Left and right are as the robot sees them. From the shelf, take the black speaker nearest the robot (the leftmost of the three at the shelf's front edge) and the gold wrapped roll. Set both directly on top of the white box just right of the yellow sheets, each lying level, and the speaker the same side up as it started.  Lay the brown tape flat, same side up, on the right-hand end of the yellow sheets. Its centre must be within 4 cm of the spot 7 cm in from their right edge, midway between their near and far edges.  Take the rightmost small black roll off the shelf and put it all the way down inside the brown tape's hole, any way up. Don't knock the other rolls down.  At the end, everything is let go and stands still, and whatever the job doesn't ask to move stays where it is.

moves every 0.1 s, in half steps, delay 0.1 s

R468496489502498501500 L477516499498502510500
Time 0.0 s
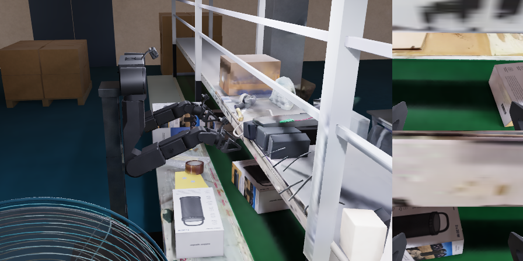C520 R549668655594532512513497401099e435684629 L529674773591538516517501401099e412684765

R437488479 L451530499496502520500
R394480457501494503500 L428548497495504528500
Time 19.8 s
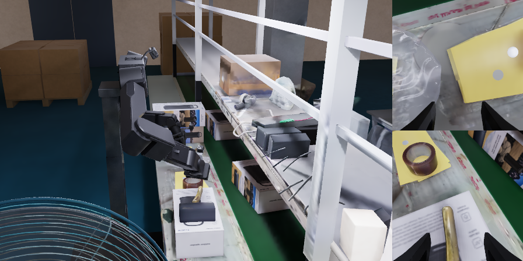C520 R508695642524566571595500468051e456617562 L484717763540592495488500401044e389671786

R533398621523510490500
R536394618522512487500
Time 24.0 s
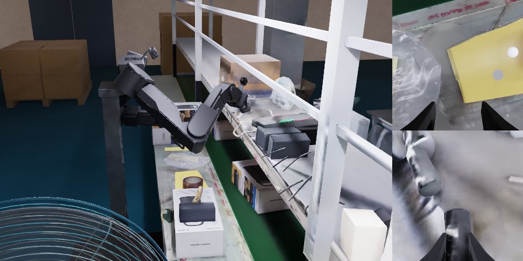C520 R559636692553564555572500431021e502631599 L484717763540592495488500401044e389671786

R498510504499500502480
R499508502
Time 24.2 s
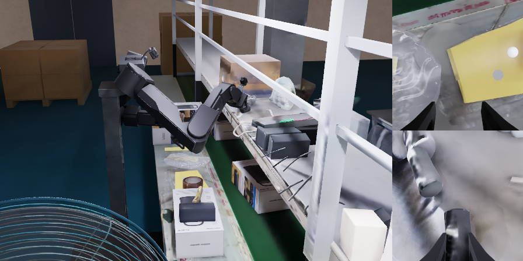C520 R559636692553564555572500431021e502632599 L484717763540592495488500401044e389671786

R500506500
hold
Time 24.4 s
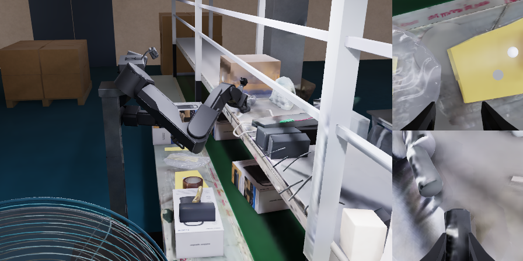C520 R559637692553564555572500431021e502632600 L484717763540592495488500401044e389671786

R500504500
R500504500
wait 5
R493476495
R489450491
R445440497499488497490
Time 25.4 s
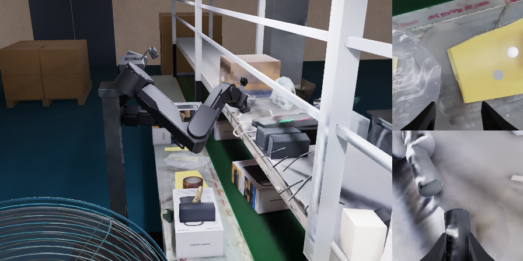C520 R559636691551567553571501430021e502631600 L484717763540592495488500401044e389671786

R405438507503480493490
R371452515504472491490
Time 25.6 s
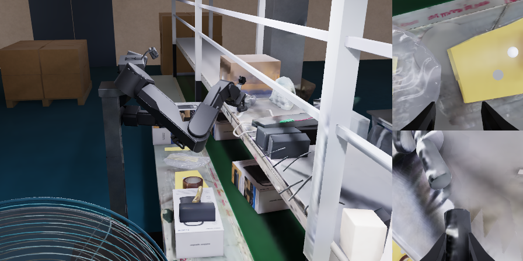C520 R551633692548568556575501434021e502631598 L484717763540592495488500401044e389671786

R358478520503468493490
R363520524499468497490
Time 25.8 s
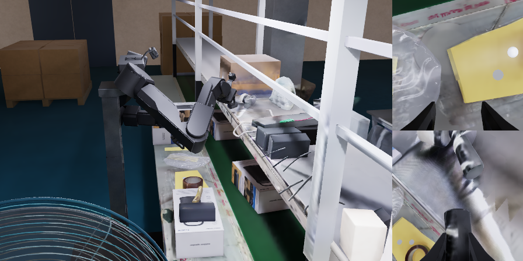C520 R538632695542567561581501442021e500632597 L484717763540592495488500401044e389671786

R371546525494468498490e484512487
R401582527488472502490e486516497
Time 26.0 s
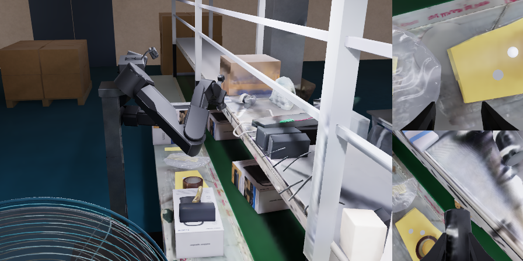C520 R525638698534569564587502451020e498634596 L484717763540592495488500401044e389671786

R429602521481476503490
R452616524482482508490
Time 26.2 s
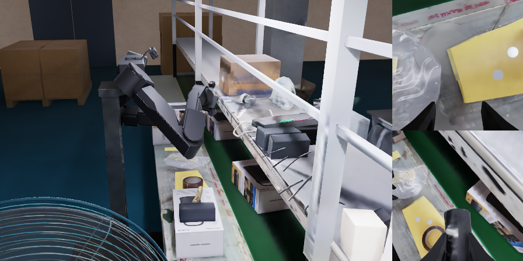C520 R517649700528574562591499459020e497637597 L484717763540592495488500401044e389671786

R468622526482486508490
R474624528482486508490
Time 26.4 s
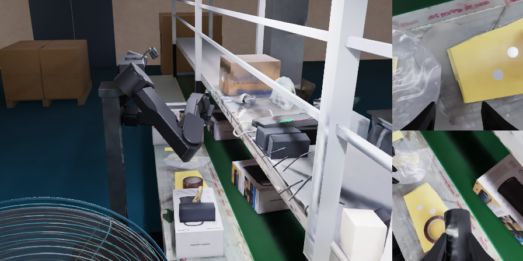C520 R513662703523578558593499464020e496641599 L484717763540592495488500401044e389671786

R474626526481488510490
R474626522479490509490
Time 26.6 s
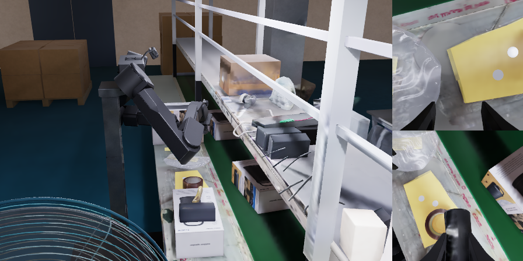C520 R510675706518583553595500469020e495645603 L484717763540592495488500401044e389671786

R473626519480492507490
R472626517480496507490e482552544
